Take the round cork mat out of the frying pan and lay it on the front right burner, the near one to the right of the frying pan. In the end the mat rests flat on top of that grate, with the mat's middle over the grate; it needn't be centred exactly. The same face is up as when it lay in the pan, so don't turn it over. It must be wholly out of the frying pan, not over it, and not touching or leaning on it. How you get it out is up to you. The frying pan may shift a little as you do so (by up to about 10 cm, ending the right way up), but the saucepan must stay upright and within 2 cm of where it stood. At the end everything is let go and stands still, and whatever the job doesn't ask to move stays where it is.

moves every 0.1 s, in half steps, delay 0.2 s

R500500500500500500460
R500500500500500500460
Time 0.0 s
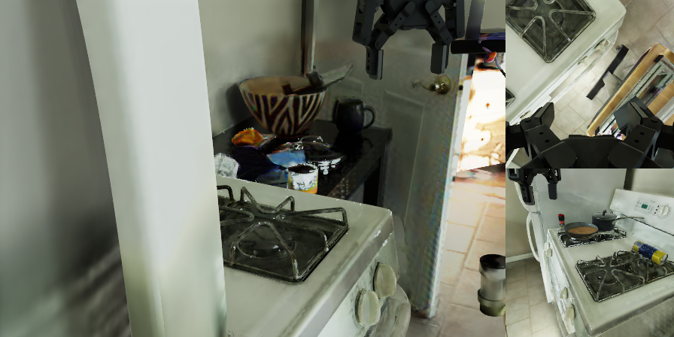C521 R552544452502600497595499532085

R500500500500500500460
R500500500500500500460
R500500500500500500460
R500500500500500500460
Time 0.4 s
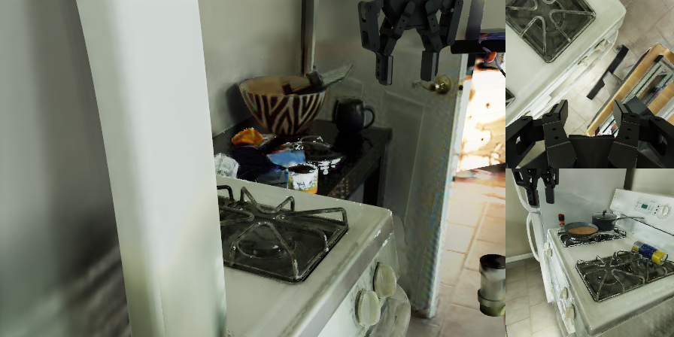C521 R552544452502600497595499532041

R500500500500500500473
R500500500500500500487
hold
hold
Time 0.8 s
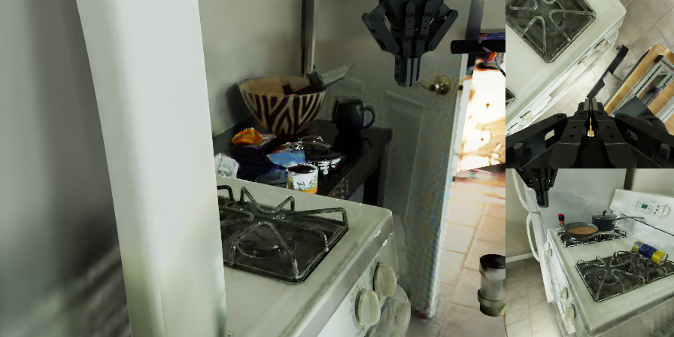C521 R552544452502600497595499532001

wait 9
R494502501
R482508501504494501499
R459518501510486503499
R434530498515478504499
R413538489518472506499
R396546479521468509499
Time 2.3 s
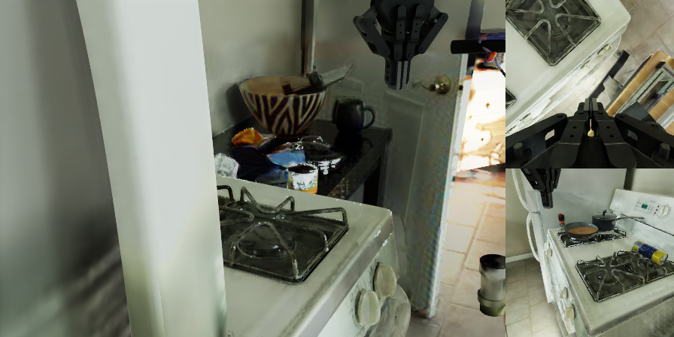C521 R546546453500600503592499539001

R383550462524464511499
R375554440525464514499
R373554419524462515499
R378554400522462517499
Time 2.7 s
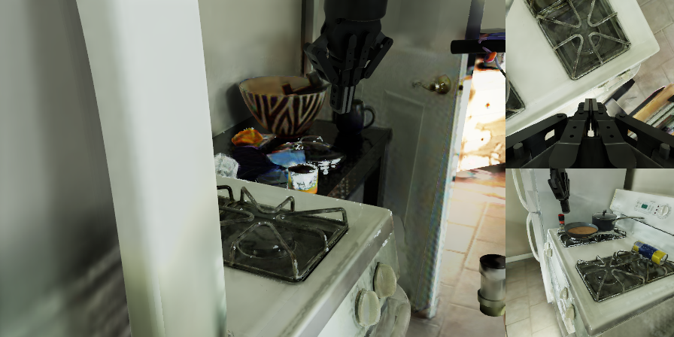C521 R525554447491598517582498557001

R387554381521460519499
R400552367519462522499
R418546363516464522499
R437540364514468521499
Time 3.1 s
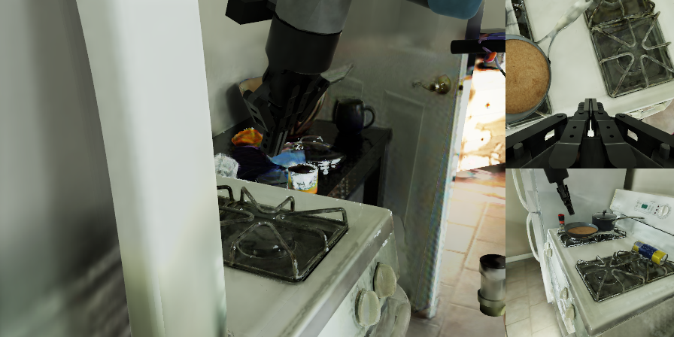C521 R504562427474593526566498575001

R454536375511472518499
R471530390508478516499
R483524417504484511499
R493516447502490507499
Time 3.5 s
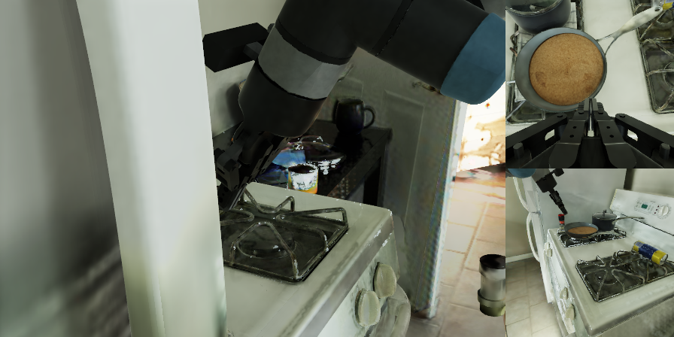C521 R494568404457586526551500586001

R498512476
R502508494
R503506500
R503504500
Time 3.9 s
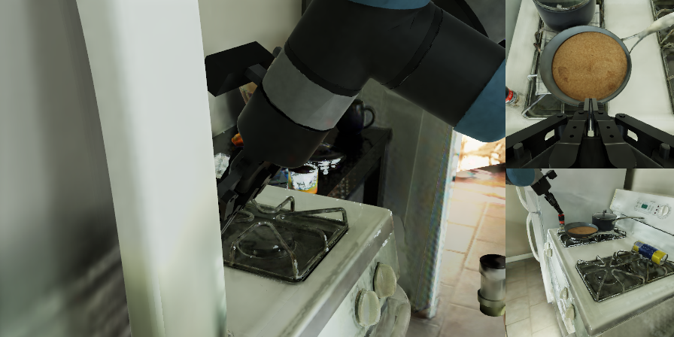C521 R493569398453585525547501588001

R503504500
R503504500
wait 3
R494502501
R477506507502500504499
R452510514504500511499
R427514523508498516499
R408518528510498520499
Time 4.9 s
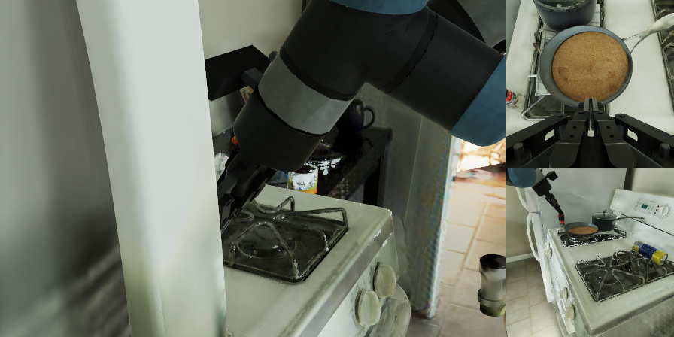C521 R489571399451583526547501588001

R398524535512498524499
R397530540512500527499
R400536542515500526499
R409540544515500526499
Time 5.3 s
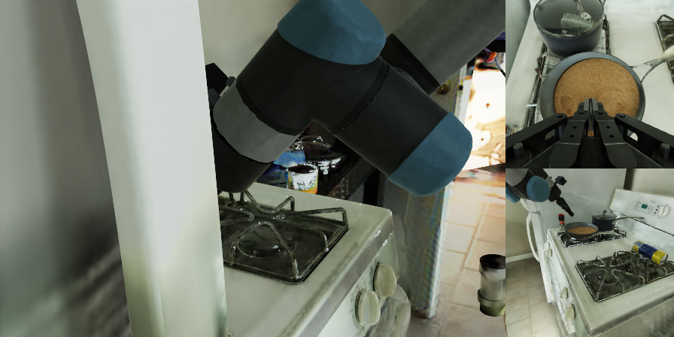C521 R472575404440574530546501589001

R419544544515500526499
R433544542513502525499
R447544537513502522499
R461540531511502518499
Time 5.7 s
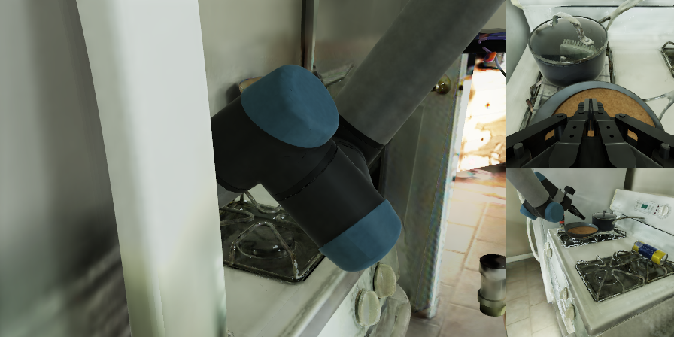C521 R458583411429560537546501589001

R475530526509502514499
R485518516506502509499
R493506510
R498500503
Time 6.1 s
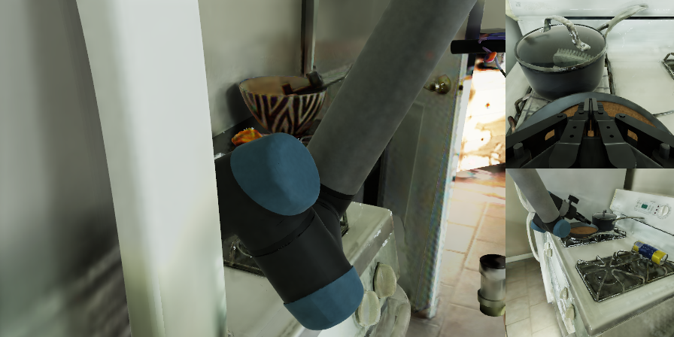C521 R452589416424550541547500588001

hold
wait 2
R492502504
R487506508
R481510508
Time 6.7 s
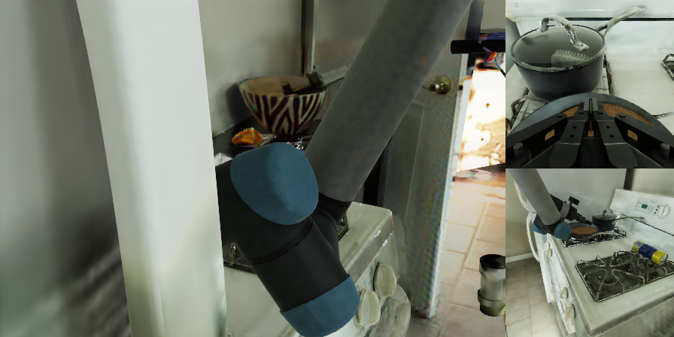C521 R452589416424550541547500588001

R484510508
R484512508
R486514509
R484514508
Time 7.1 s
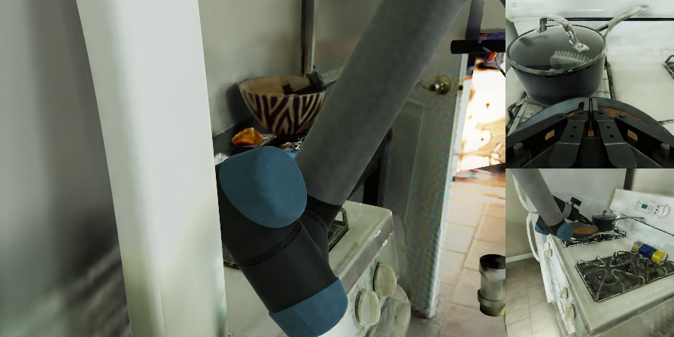C521 R449591418424550541548500588001

R488512506
R487508508
R483506510
R480504510
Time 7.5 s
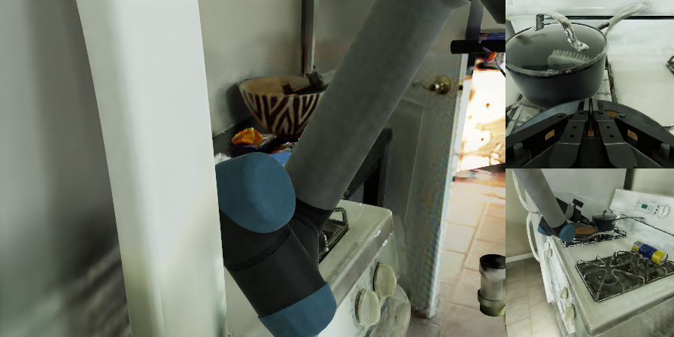C521 R447593419424550541548500588001

R485504506
R496508502
R504514498
R507516498
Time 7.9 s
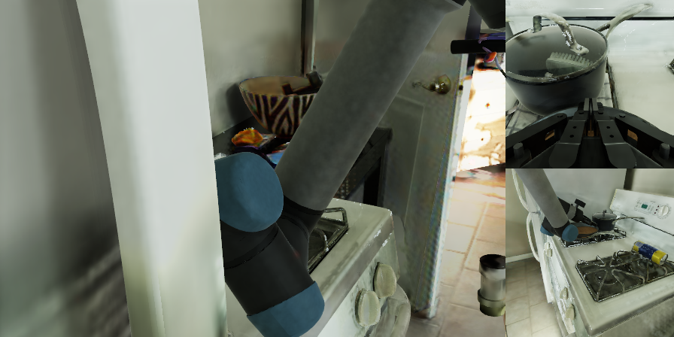C521 R444593420423549541548500588001

R507518498
R505516496
R506516495
R506516495
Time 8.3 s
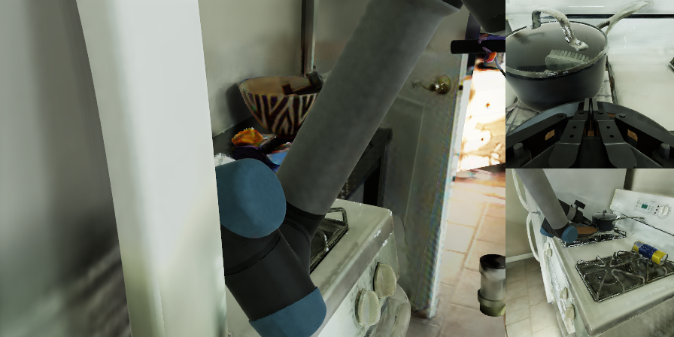C521 R445595420423549541547500588001

R505514496
R505512496
R505512496
R505514496
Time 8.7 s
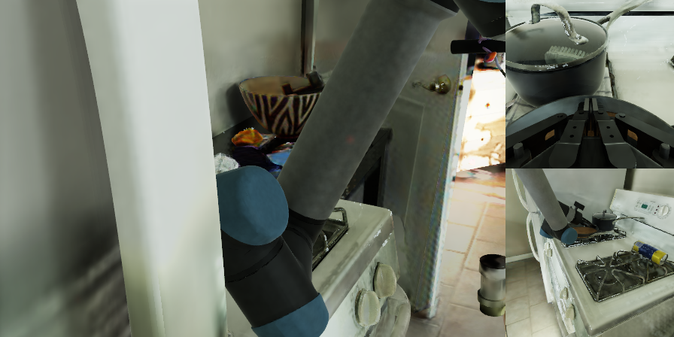C521 R446596420423549541547500588001

R505512496
R505510496
R505510496
R504510495
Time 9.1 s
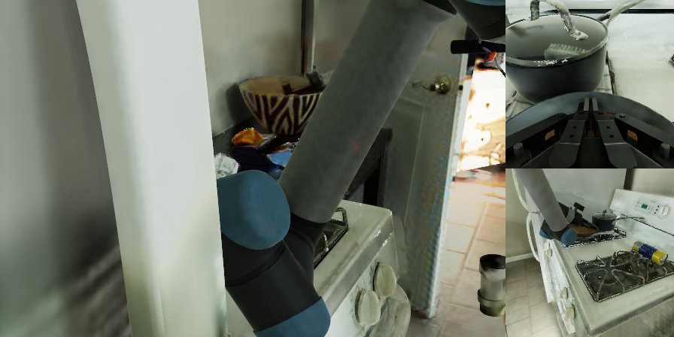C521 R446597420423549541547500588001

R504510495
R504510495
R505510496
R505512496
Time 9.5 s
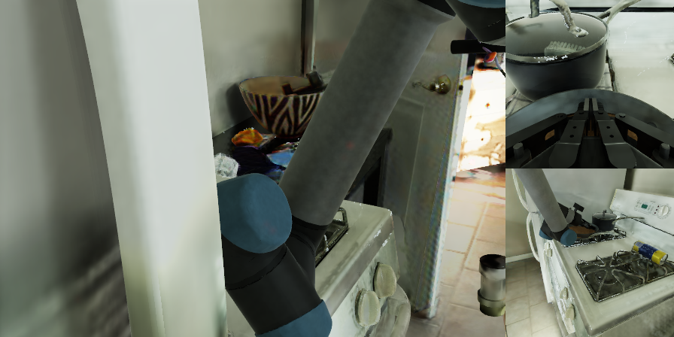C521 R446598419423549541547500588001

R505510496
R505510496
R505510496
R504508495
